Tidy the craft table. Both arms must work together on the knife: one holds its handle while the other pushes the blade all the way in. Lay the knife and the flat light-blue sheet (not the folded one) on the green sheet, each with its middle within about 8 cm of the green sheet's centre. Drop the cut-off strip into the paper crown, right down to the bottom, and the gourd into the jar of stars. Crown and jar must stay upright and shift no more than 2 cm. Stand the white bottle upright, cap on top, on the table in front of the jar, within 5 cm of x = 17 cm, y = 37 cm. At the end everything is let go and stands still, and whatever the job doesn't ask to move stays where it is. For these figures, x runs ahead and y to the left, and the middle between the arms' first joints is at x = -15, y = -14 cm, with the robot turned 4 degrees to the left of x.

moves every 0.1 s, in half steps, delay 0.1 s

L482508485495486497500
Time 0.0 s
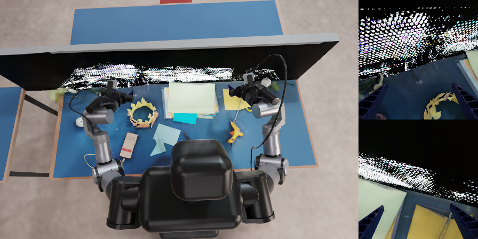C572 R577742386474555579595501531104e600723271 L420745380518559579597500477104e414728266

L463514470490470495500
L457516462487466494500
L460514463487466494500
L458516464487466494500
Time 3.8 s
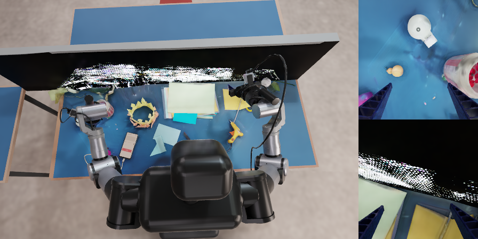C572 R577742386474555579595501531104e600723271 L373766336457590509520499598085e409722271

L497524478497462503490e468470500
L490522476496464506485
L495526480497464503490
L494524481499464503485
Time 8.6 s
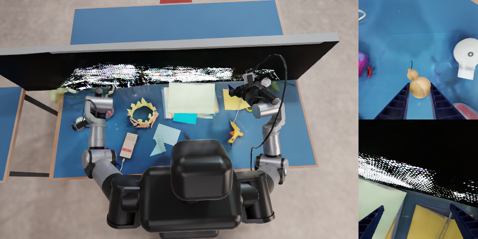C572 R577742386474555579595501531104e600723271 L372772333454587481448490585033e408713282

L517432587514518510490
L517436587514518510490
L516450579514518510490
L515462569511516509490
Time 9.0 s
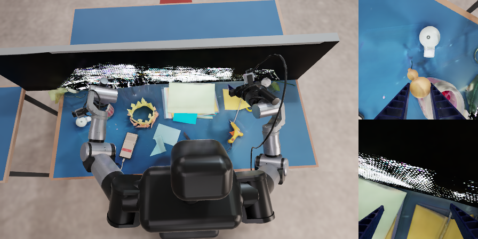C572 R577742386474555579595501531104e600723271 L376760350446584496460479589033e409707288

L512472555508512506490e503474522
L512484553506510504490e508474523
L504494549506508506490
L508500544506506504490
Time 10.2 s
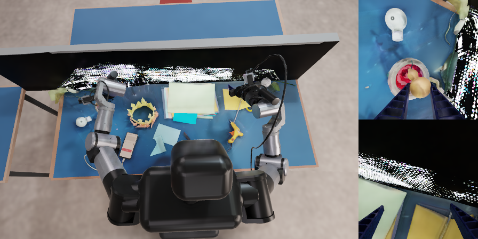C572 R577742386474555579595501531104e600723271 L380761367443582508471471591033e415704296

L498514501
L496506499
L498502501
hold
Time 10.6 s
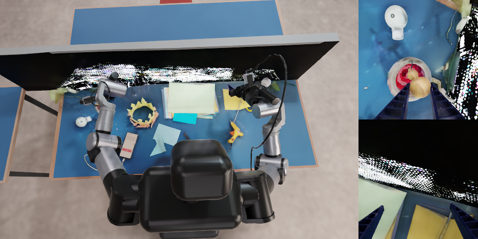C572 R577742386474555579595501531104e600723271 L380763367443582508470471591033e416704296

hold
L496498501
L496498501
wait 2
L498498501501500502514
L498498501501500502514
L500500500500500500512
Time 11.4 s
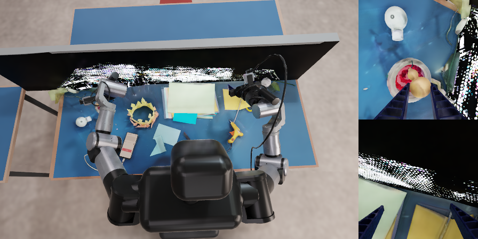C572 R577742386474555579595501531104e600723271 L380763367442581508471471591044e416704296

hold
hold
hold
hold
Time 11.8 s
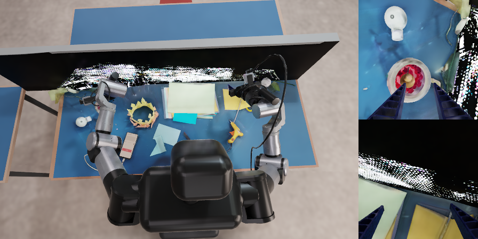C572 R577742386474555579595501531104e600723271 L380763367443581508471471591045e415704295

L507464496504498501500
L514430491507498502500
L489456480511498502500
L463504464513496502500
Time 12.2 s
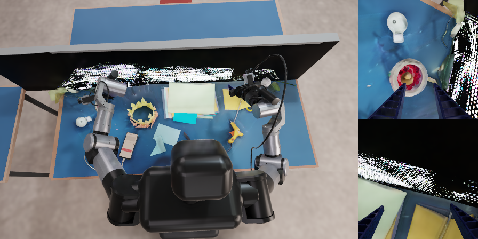C572 R577742386474555579595501531104e600723271 L380754365441580511470466589045e411705292

L452526453510494503500
L457528462511496502500
L456534464511496502500
L458534464510496503500
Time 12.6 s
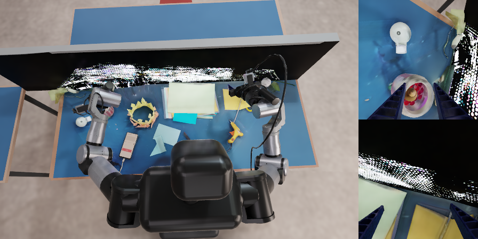C572 R577742386474555579595501531104e600723271 L370761356439578515467458585045e404709281

L464540468510496503500
L464544470511496502500e477512451
L466544469509496501500e480510454
L475532477505498503500
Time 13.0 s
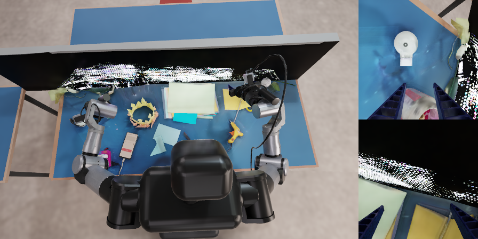C572 R577742386474555579595501531104e600723271 L362769350437576519466452580045e400713272

L485530488503500501505
L491528499502500499505
L492528496
L495524497
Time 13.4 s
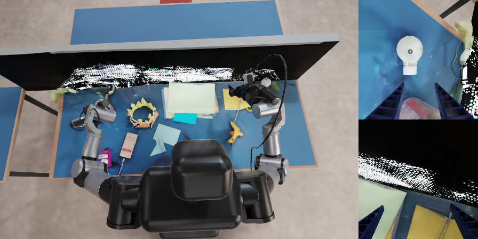C572 R577742386474555579595501531104e600723271 L360774349437575520466450579050e399714269

L495520497
L497518499
L497518499
L497518499
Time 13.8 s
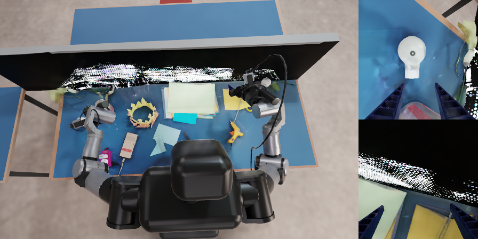C572 R577742386474555579595501531104e600723271 L358777349437575520466450580050e400715269

L497516499
L499510498
L502506499
hold
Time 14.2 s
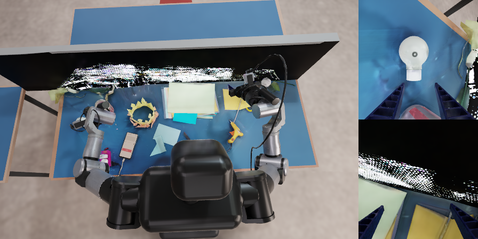C572 R577742386474555579595501531104e600723271 L358779349437575520466450580050e401715269

hold
hold
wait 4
L492518503
L486532503
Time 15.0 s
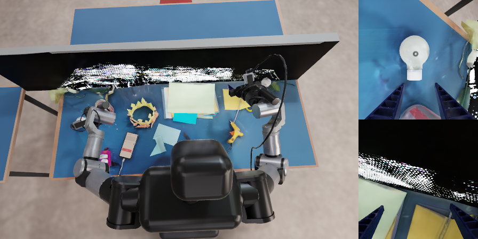C572 R577742386474555579595501531104e600723271 L357780349437575520466450579050e401716269

L487536498
L489526499
L490520501
L491514503
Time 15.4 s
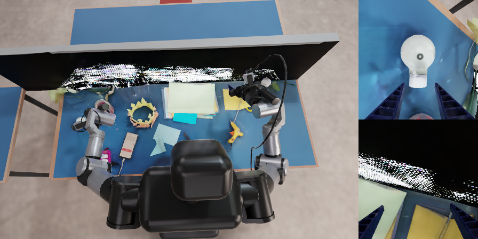C572 R577742386474555579595501531104e600723271 L355786349437575520465450579050e403717270

L492514503
L492512503
L492512501
L492512503
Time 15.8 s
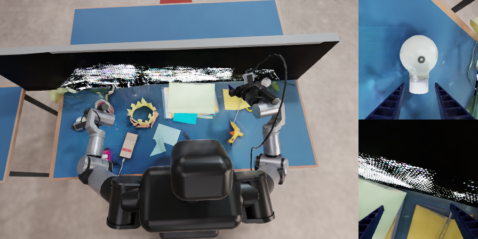C572 R577742386474555579595501531104e600723271 L353789350437575520465450579050e404717272

L496510501
L498504501500500500460
L498502501501500502460
L500500500500500500464
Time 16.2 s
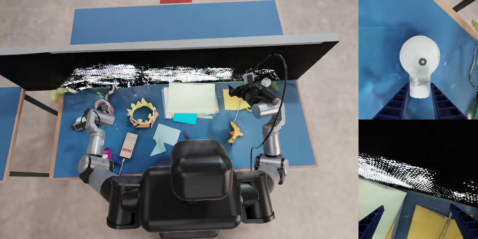C572 R577742386474555579595501531104e600723271 L353790350437575520465450579029e404717272

L502500499500500500472
L500500500500500500472
L500500500500500500472
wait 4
L502472499511492494490
L502446499524482490490
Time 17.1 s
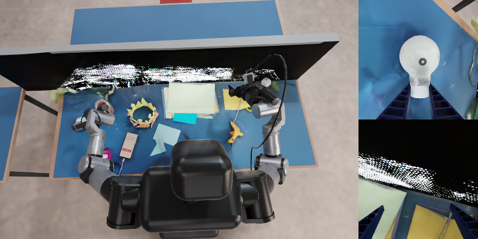C572 R577742386474555579595501531104e600723271 L354789350438576520462449577029e403717271

L501440504530480490490
L512454504530480488490
L516466503530480488490
L516472505530480488490
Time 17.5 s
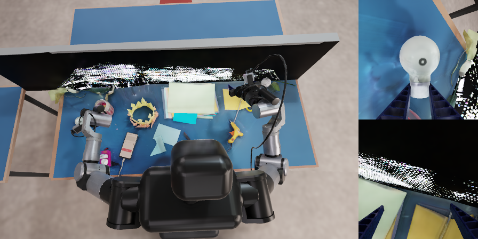C572 R577742386474555579595501531104e600723271 L355779350441576527447438558029e401718264

L522478501527480487490
L522478501530480488490
L523478499530480488490
L524480496530480488490
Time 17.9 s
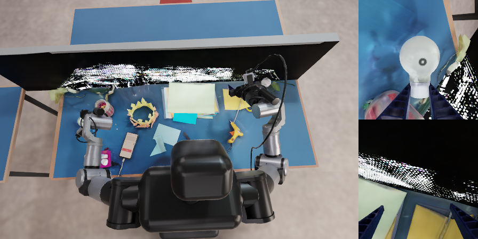C572 R577742386474555579595501531104e600723271 L360776350444575534434434535029e403722258

L521480495530478488490e526532470
L522486490527480487490e530534471
L521486489529480486490
L518486490530478488490
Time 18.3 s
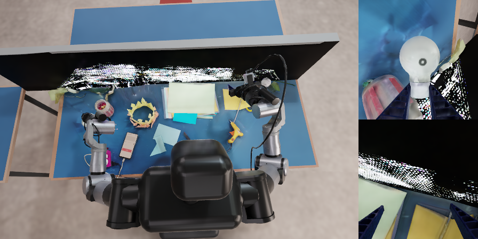C572 R577742386474555579595501531104e600723271 L364773349445573540425436514029e407727253

L520488489530478488490
L521488487530480488490
L520488485530480488490
L520488485530480488490
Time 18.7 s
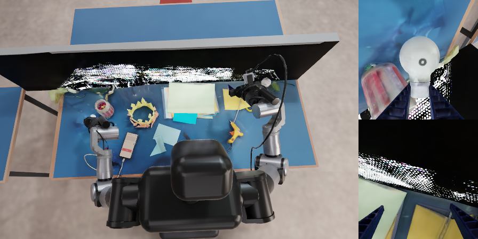C572 R577742386474555579595501531104e600723271 L369771345444569547418444485029e415733245

L518490483530480488490
L515492482530478488490
L515492482528478488490
L516492484528480488490
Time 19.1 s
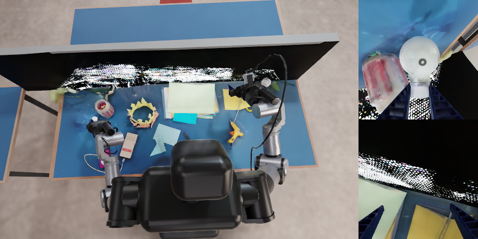C572 R577742386474555579595501531104e600723271 L372770342443564551418455465029e424737240

L513494481530480488490
L513498477530478488490
L510502473530478488490e525502462
L509504476530480488490e516496461
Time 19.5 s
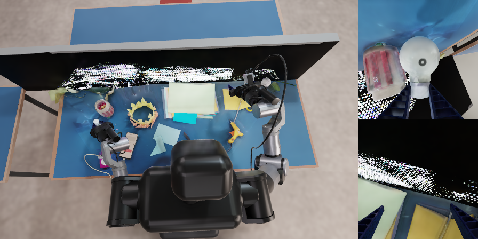C572 R577742386474555579595501531104e600723271 L376770337440557555423476441029e436740233

L507508477526482489490
L507512478527480487490
L501514478526482489490
L499520479520484491490e514496478
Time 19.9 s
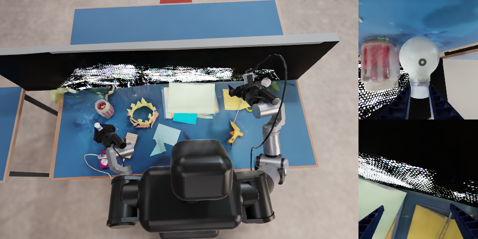C572 R577742386474555579595501531104e600723271 L377772334437552558429492430029e441740229

L499514485511490494490e485494480
L503512497
L500512500
L499516498
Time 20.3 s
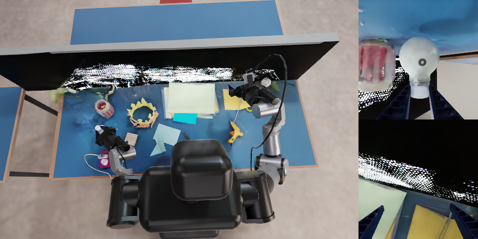C572 R577742386474555579595501531104e600723271 L377775331435550557433500425029e442740226

L501514497e487498494
L499514498e487498494
L500514500
L501510502
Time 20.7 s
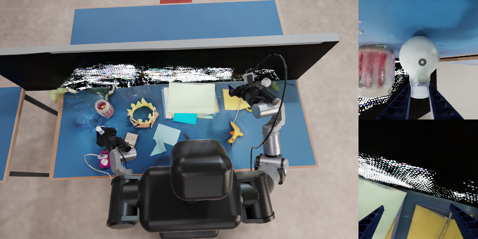C572 R577742386474555579595501531104e600723271 L377778331435550557433500425029e441740225

hold
hold
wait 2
L501498502503500501528
L500498500501500502528
